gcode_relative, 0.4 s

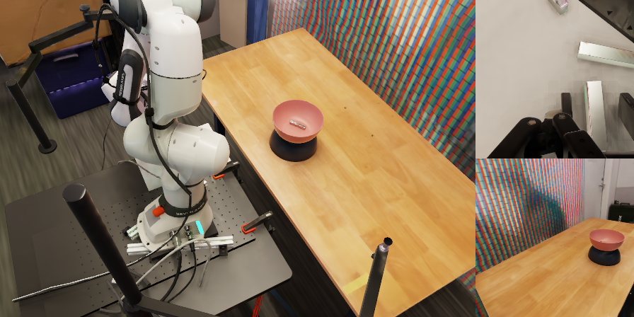R 41 248 -2, 39 -41 -83, -71 -70 1, 40. Camera -118 -618 1079, 25 56 -79, 91 -41 0

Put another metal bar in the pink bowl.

G91 G1 X0.3 Y0.4 Z0.2 A-0.1 B-0.1 C0.0 S0.3
